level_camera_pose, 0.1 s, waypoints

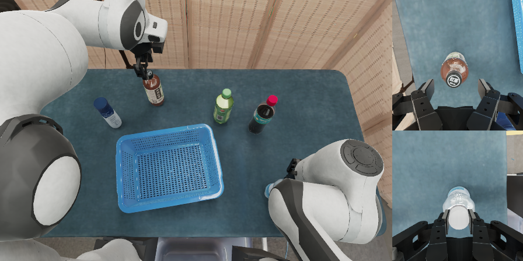R 282 691 105, 0 100 0, -11 0 -99, 28. L -167 625 495, 0 100 0, -10 0 -99, 67. Camera 853, 0 92 39, 100 0 0
R570673276500600500489500401028 L458656374500600500490500401067

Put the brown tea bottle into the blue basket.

R566664277501600500488500401000
